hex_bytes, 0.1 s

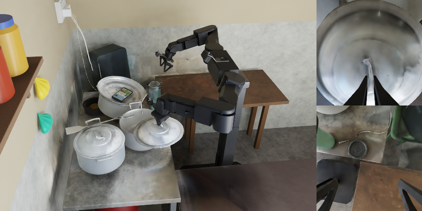R 37 1058 2050, -40 91 -12, -27 0 96, 100. L 7 992 1282, -15 97 17, 69 -2 72, 10. Camera 1268, 0 56 83, 100 0 0

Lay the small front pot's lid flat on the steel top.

8008008008008008000077C07A880B7F77FF828FFF
